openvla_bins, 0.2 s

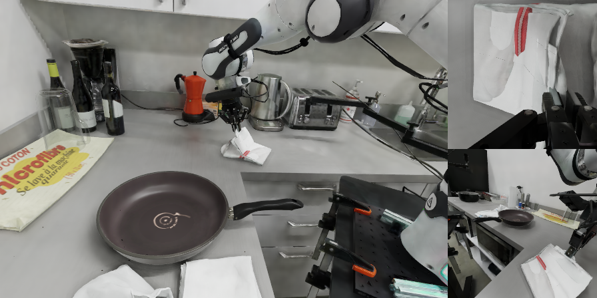R 54 -78 991, 22 92 33, -92 8 38, 9. Camera 470, 8 -89 -45

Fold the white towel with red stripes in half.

128 128 128 128 127 128 0
